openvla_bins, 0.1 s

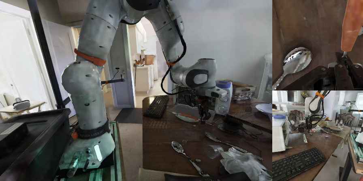R 376 178 625, 11 95 28, 19 -30 93, 5. Camera 431, -9 -96 -27

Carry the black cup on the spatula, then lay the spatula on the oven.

119 123 130 127 118 125 0
